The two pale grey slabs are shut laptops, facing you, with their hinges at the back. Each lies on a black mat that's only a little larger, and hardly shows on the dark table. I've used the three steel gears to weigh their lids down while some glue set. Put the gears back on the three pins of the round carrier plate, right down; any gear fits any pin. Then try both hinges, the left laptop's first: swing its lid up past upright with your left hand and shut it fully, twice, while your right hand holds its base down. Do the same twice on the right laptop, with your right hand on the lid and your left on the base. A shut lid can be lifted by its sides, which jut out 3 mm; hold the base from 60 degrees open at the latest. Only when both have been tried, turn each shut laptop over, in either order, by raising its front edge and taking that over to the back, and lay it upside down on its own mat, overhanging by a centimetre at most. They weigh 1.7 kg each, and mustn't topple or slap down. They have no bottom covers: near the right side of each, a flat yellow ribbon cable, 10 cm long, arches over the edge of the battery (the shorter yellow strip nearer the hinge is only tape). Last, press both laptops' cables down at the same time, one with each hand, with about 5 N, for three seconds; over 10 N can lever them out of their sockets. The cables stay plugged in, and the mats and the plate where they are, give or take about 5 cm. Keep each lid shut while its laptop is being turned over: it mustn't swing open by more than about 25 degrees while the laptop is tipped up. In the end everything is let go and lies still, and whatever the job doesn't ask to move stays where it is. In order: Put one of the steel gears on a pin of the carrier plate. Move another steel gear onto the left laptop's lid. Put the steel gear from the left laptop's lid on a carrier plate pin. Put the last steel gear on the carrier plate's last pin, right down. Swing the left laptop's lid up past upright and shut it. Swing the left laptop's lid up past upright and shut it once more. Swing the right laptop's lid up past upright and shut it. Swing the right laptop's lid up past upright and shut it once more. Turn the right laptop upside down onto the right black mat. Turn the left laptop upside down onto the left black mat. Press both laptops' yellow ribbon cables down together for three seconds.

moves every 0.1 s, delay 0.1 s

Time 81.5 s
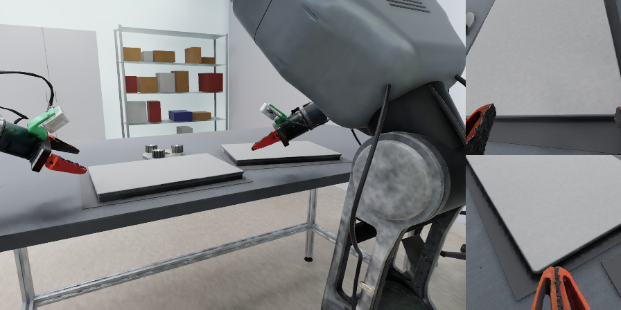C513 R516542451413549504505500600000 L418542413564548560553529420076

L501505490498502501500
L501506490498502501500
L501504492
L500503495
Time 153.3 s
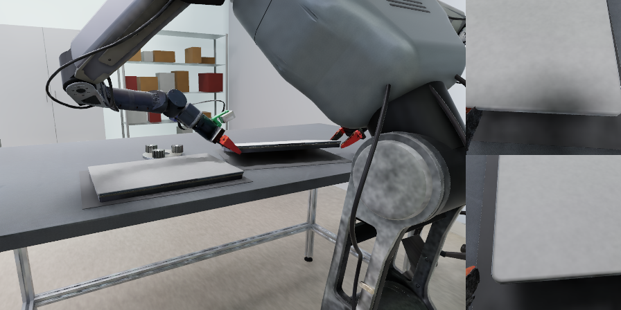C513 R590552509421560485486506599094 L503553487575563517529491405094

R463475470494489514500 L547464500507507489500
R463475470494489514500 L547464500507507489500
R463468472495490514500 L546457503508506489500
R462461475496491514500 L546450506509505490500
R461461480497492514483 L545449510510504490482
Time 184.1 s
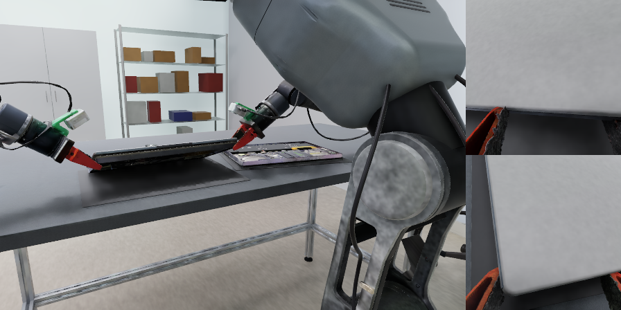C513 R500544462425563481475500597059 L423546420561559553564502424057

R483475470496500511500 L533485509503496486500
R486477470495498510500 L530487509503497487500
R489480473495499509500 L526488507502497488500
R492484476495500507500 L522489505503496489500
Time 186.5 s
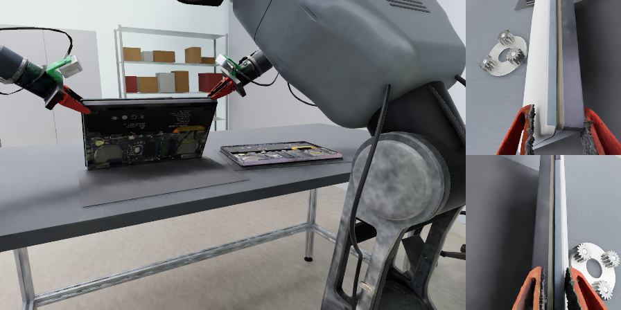C513 R486510477418554481455459579015 L412516440559555559544539419026

R502508518502505497495 L503494507
R502508518502505497504 L503494507
R502508518502505497500 L503494507
R503508518502505497500 L503494507
R502508518502505497500 L503494507
R502508518502505497500 L503494507
R502508518502505497500 L503494507
R502505513503505499514 L503494507
R503502508504506500500 L503494507
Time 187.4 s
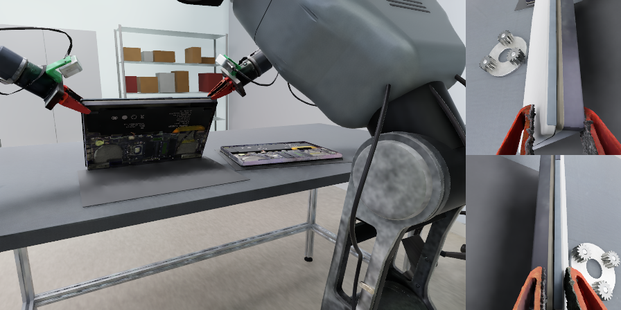C513 R486510477418553482455458579016 L412516441559555559544540419026

R503500502505505501496 L503494507
R504499495503503502489 L503494507
R502498494502502502493 L503494507
R502498495506501503522 L503494506
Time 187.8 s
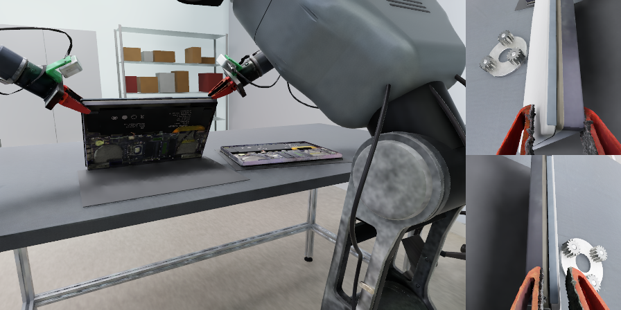C513 R486509478415552489461453579016 L412516441559555559544540419026

R503498495510500505522 L503494507
R503500494506499504529 L503494507
R502504495501500501518 L503494506
R500505501500500500510 L503494507
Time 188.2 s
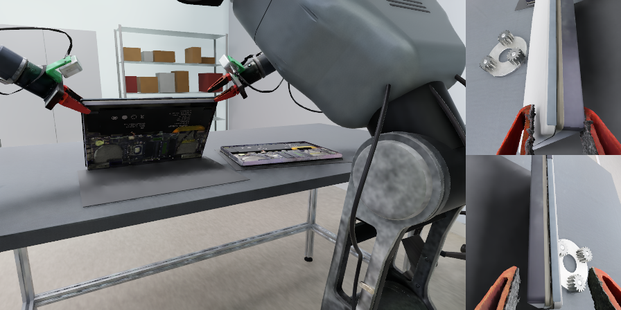C513 R487509477413548495464443574049 L412516441559555559544540419026

R499507503 L503494507
R499508505 L503494507
R499508507 L503494507
R499507507 L503494506
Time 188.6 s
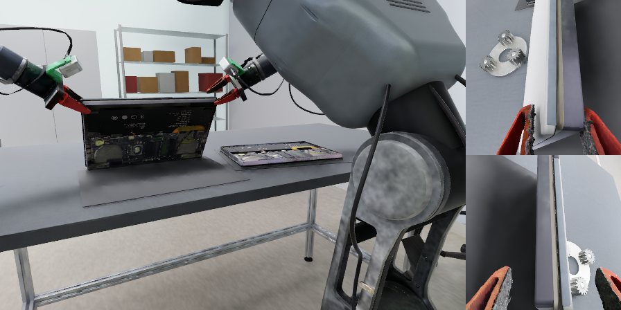C513 R487510476413548493463443574054 L412516441559555559544540419026

R499507507 L503495506
R499507506 L503494507
R500506506 L503494507
R500505505 L503494506
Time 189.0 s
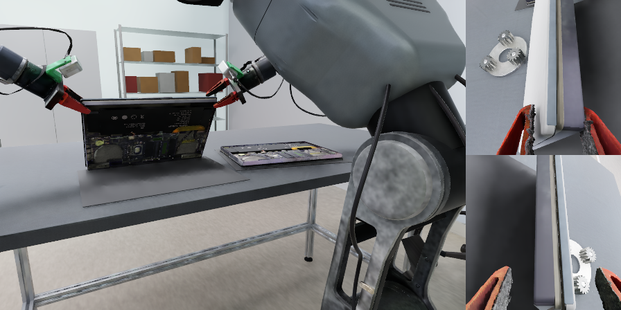C513 R486512477413548494463443574054 L412516441559555559544540419026

R500504505 L503494506
R500504505500501500492 L503495507
R500504505500501500492 L503494507
R500504505500501499495 L503494507
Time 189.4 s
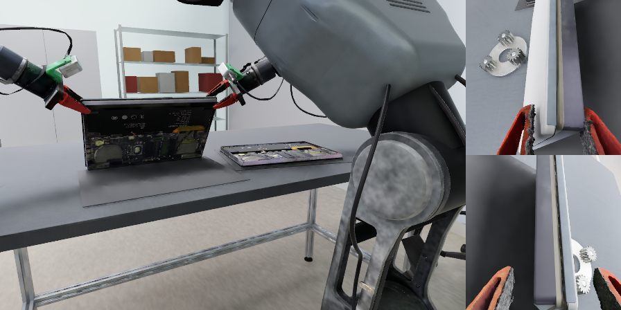C513 R486514478413548494464443574049 L412516441559555559544540419026

R499504505 L503494506
R499504504 L503494507
R500503504 L503494507
R500503503 L503494507
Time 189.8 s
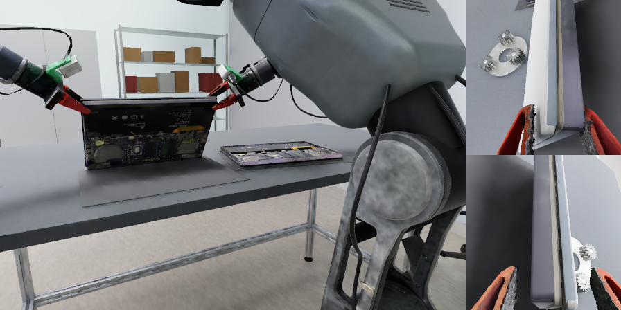C513 R486515479413548494464443574047 L412516441559555559544540419026

R500504504 L503494507
R500504504 L503494506
R500504504 L503494506
R500504504 L503494506
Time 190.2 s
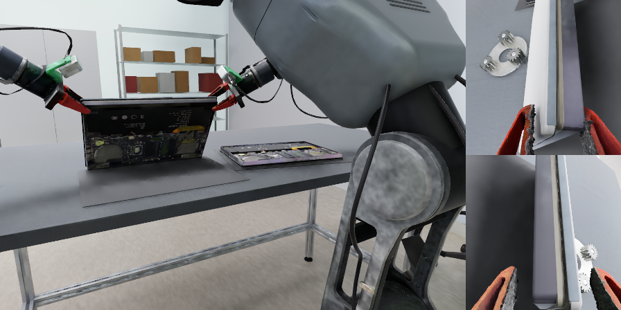C513 R485515479413548494463443574047 L412516441559555559544540419026

R500504504 L503494507
R500503504 L503494507
R500502504500501500463 L503494506
R500502504500501500463 L503494506
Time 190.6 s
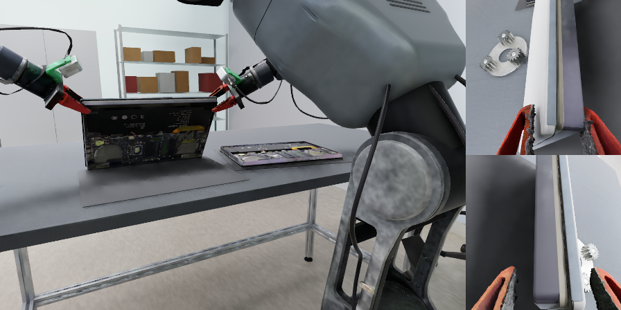C513 R485516480413549494463443574040 L412516441559555559544540419026

R501502503500501500476 L503494507
R501502504500501500488 L503494507
R500502504500501500488 L503495506
R500501504500501500488 L503495506
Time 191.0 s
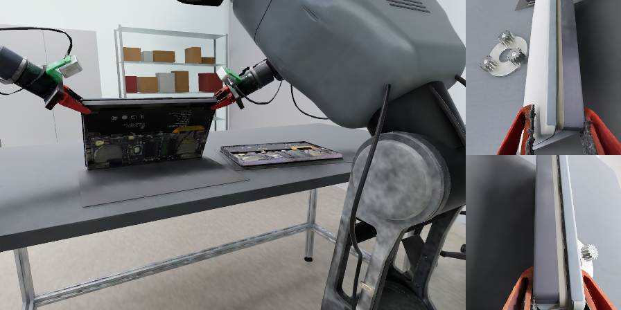C513 R485516480413548494463443574023 L412516441559555559544540419026

R501501503 L503495506
R501501503 L503495506
R500501502 L504495506
R500501502 L504495505
R500501502 L504495505
R500501502 L504495505
R500501502 L504495505
R500501502 L504495505
L504495505
L504495505
L504495505
L504495505
R498497505498500499490 L502493508501501498490
R495493509496500498490 L500491511502502498490
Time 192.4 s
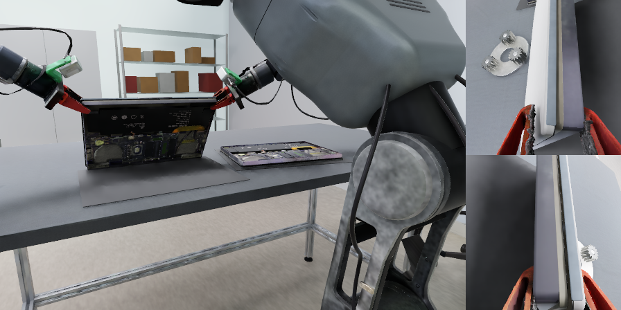C513 R485516480412548493464444574023 L412516441559555560544541420026

R494491512495500497490 L498490513502502498490
R493490511496499498490 L499491512502503499490
R494490511497499498490 L499492512
R494491511497499498490 L499493511
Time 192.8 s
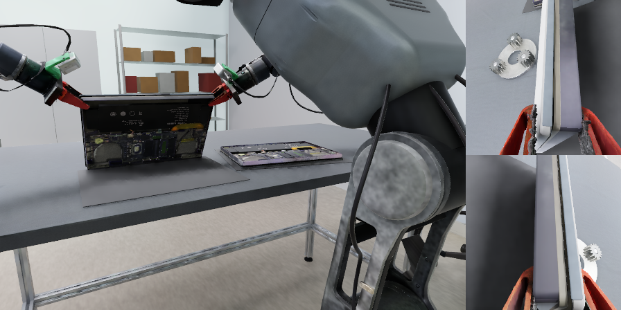C513 R483514483414550489462451578023 L410513445560553560543542420024

R494492510497500498490 L499494511499502499490
R495493509497500498490 L499494510
R496494508498500499490 L500495509
R496494508498499499490 L500496508500501499514
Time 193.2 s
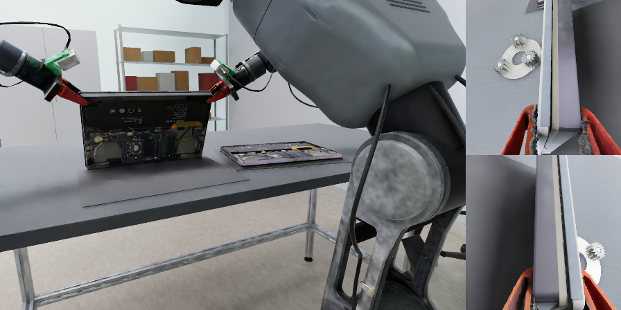C513 R481512486416552486460457581022 L408511448560554559543540419023

R496494508498499499490 L501497508499501498512
R496494508 L499498506498501498509
R496494507499500499490 L493500501
R497495506 L489501499497498501500
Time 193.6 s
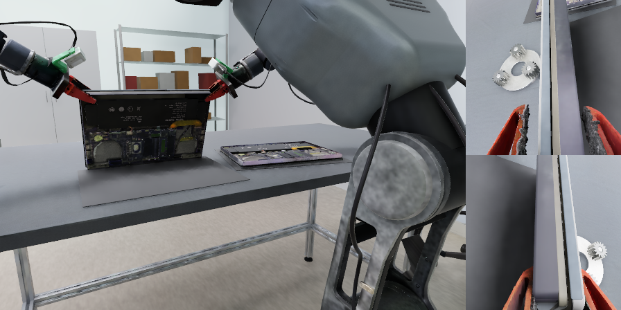C513 R480511488417553483459462583022 L411510452565552556541539417033

R498495504 L491504498498498501514
R498496503 L492505498499499502514
R498496503 L493506496499499502508
R499496503 L492507496
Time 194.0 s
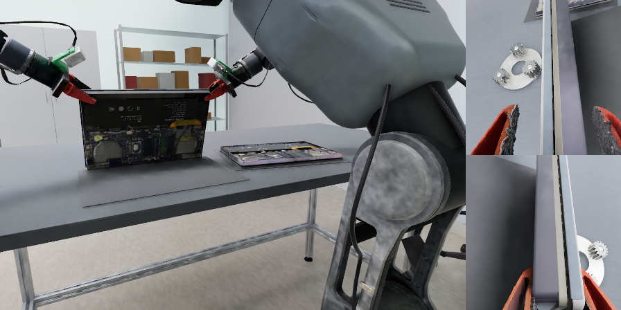C513 R480511489417553483459463583022 L411510453565553555541537417047

R499496503 L492507496499498501495
R499496503 L492507496499498501495
R499497502 L492506497
R499497502 L492506497
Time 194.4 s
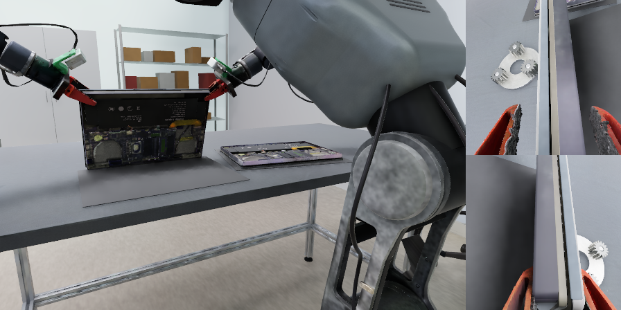C513 R480511489417554483459463583022 L411511454565553555541537417043

R499497502 L492506497
R499497502 L492506496
R499497502 L492506496
R499497502 L492506496
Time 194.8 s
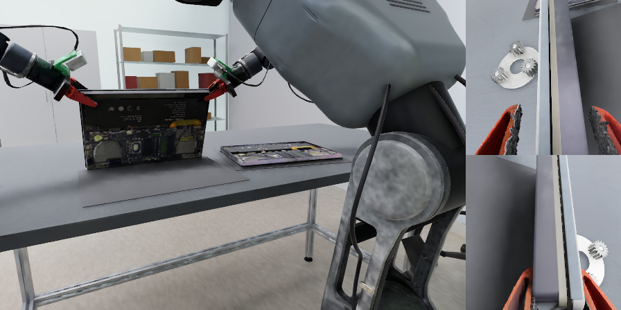C513 R480511489417554483459463583022 L411512454565553555541537417043

R499498501 L492505497
R499498502 L492505497
R499498501 L492506497
R499498501 L492506496
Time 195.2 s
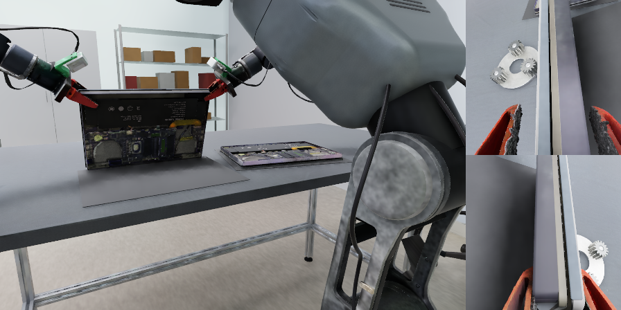C513 R480511489417554483459463583022 L411513455565553555541537417043

R500498501 L492505496
R500498501 L492504496499498501466
R500498501 L492503496499498501466
R500498501 L492503495499498501479
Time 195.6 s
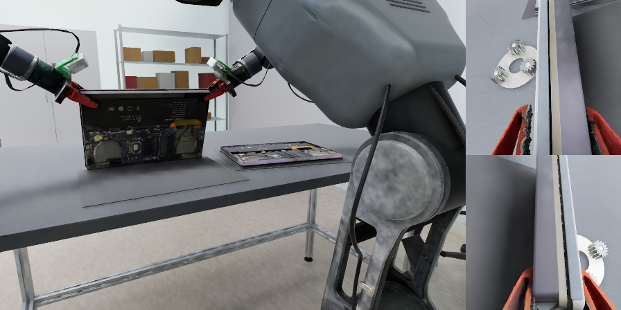C513 R480511489417554483459463583022 L411513455565553555541537417026

L492503495499498502487
L493503496499499502487
L494503496500499501487
L494503496
L494503496
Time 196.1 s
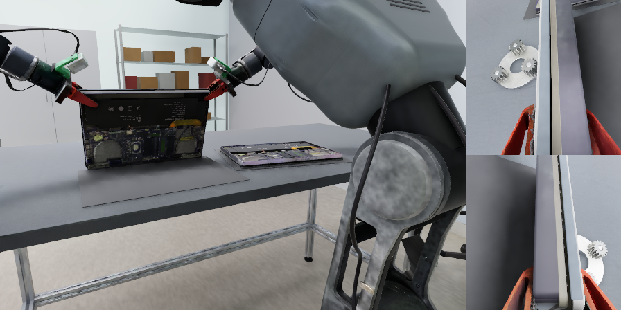C513 R480511489417554483459463583022 L411513455565552556542537417022

L494503497
L494503497
L494503497
L494503497
L494503497
L494503497
R500493498 L497493499
R501486496500500500490 L501484502500500501490
R501475496498500499490 L501474500498500499490
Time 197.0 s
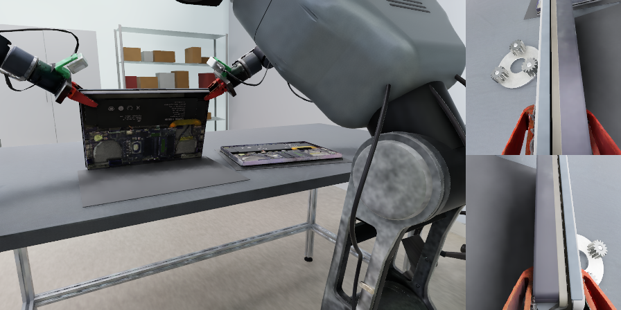C513 R480510489418555484459464584023 L411513455564553555542536417022

R499466496496498499490 L500465499497500497490
R500472493496498500490 L501469494498500498490
R502482488497498500490 L503479489498500498490
R504491482495498500490 L505487484497500497490
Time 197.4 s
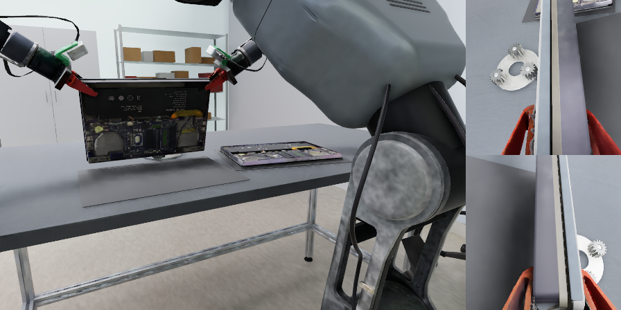C513 R481503489420557482459469586023 L411506455565555552543530415022

R505493479494498499490 L506489482496501497490
R505492481495498500490 L506488483497500497490
R505492481495498500490 L506488483497500497490
R505492481495498499490 L506488482496500497490
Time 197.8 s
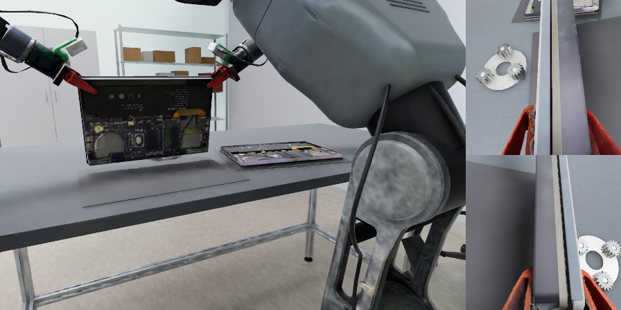C513 R483502484422558478458476587023 L414505450567556549544523413022

R504493483495498500490 L505489485497500497490
R504494483496498500490 L505490485497500497490
R505495482495498500490 L506491484497500497490
R506495480494498499490 L507491481496500497490
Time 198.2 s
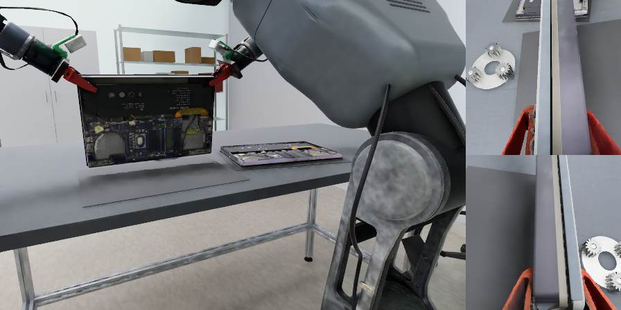C513 R485501479423559475457482589023 L416504445569557546544518412022

R506496479494498499490 L507491481496500497490
R506496479494498499490 L507491481496500497490
R507496480494498499490 L507492482496500496490
R507496479494498499490 L508492482496500496490
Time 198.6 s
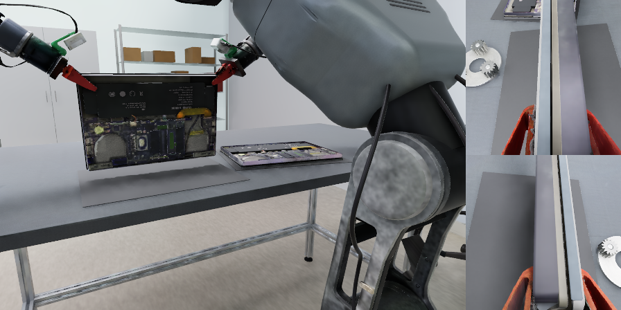C513 R487500474425560471457488589023 L418504439570557543545511411022

R507496480494498499490 L508492483496500496490
R507497479494498499490 L508493481496500496490
R507498479493498499490 L508494481496500496490
R507498478493498499490 L508494480495500496490
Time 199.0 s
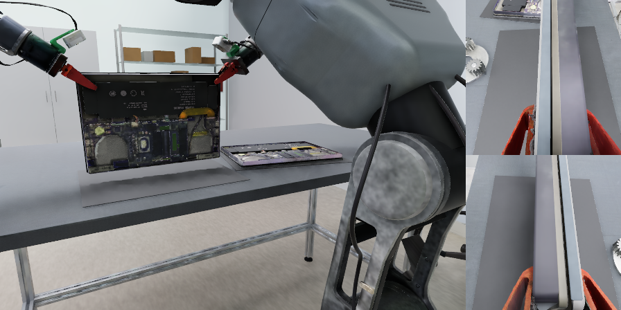C513 R489500469426560469456494590023 L420503435571558540545506411022

R508498477492499498490 L509494480494500496490
R508499477492499498490 L509494479494499495490
R507499477492498499490 L509495480495499496490
R507499478492498499490 L508495481495499496490
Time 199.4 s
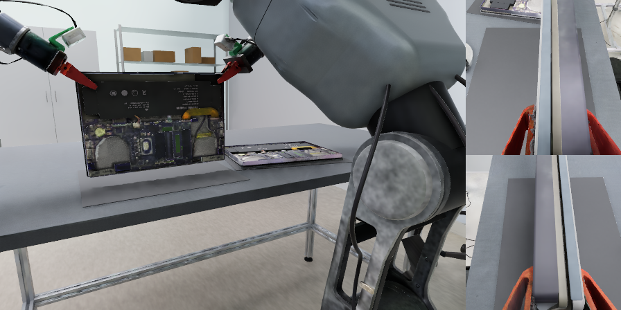C513 R491499464428560465456500590023 L423503429573558536545499411022

R507499479493499499490 L508495482495500495490
R507500478492499498490 L508496482494500495490
R508501478491498498490 L509496481494499495490
R508501477491498498490 L510497480493499495490
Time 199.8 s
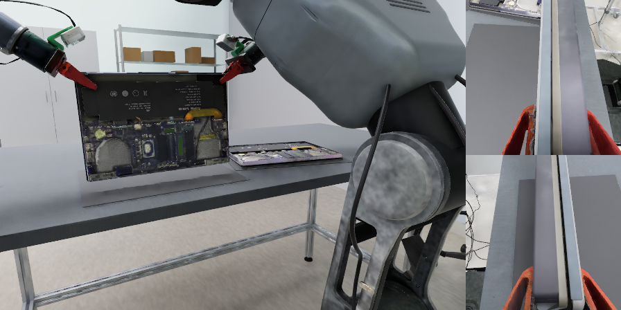C513 R493500459430560462457506590023 L425503424575558533545493411022

R509501476491499498490 L510497479493499494490
R509501475490499497490 L510497479493499494490
R508502476490498498490 L510497480493499494490
R508501479491498498490 L508496483494499495490
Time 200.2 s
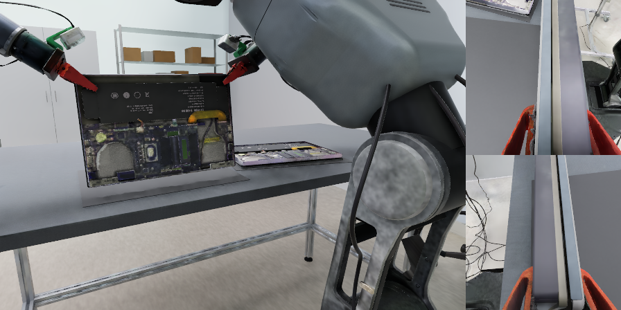C513 R495501454431560458457514589023 L427504419576557530545485412022

R506503483493499499490 L507498487495500496490
R505505485494499499490 L506500490496500496490
R505510487495498499490 L505505493497500497490
R504513489495498500490 L504508494498499497490
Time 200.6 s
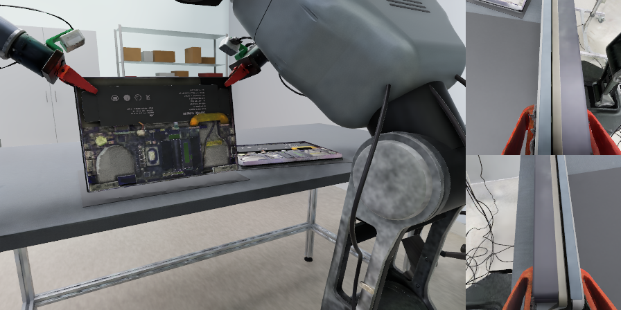C513 R496503451432559456457517589023 L428506416577557528545482413022

R503514490495499500490 L504509495498500497490
R504513489495499500490 L504508495498500496490
R504511489495499499490 L504506495498500496490
R507509494494498499514 L500504497497500496514
